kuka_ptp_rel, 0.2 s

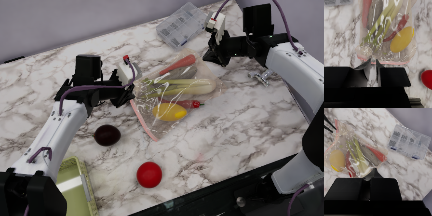R joints -8 106 79 -23 -41 -39, 465 -274 137, 56 59 -58, 72 -69 -1, 0. L joints -25 127 101 -27 38 38, 448 4 83, 15 -75 -64, -98 -22 2, 17. Camera 143 -10 743, 31 -10 -95, -33 -94 -1

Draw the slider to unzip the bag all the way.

R: PTP_REL {A1 0.01, A2 0.12, A3 0.15, A4 -0.03, A5 0.01, A6 0.01}
L: PTP_REL {A1 -1.77, A2 -1.86, A3 -3.41, A4 0.11, A5 -2.34, A6 0.02}
L: GRIP(0.0)
